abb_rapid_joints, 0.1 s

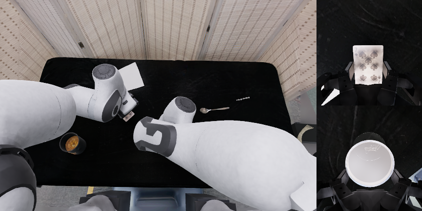R joints 28 3 10 -155 46 152 9, 294 18 84, -18 30 -94, -85 -52 0, 81. L joints 12 5 -22 -148 4 153 74, 437 174 104, 0 1 -100, -74 67 0, 54. Camera 133 -9 861, 41 2 -91, 4 -100 -1
T_ROB_R: MoveAbsJ [27.6,3.0,10.0,-154.9,46.2,152.5,8.8], vmax, fine, tool0;
T_ROB_R: g_MoveTo 80.6;
T_ROB_L: MoveAbsJ [12.0,4.6,-21.6,-148.4,4.1,152.7,73.9], vmax, fine, tool0;
T_ROB_L: g_MoveTo 54.0;

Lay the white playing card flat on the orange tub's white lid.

T_ROB_R: MoveAbsJ [28.7,3.6,11.0,-154.4,46.7,153.4,11.3], vmax, fine, tool0;
T_ROB_R: g_MoveTo 42.0;
T_ROB_L: g_MoveTo 53.6;
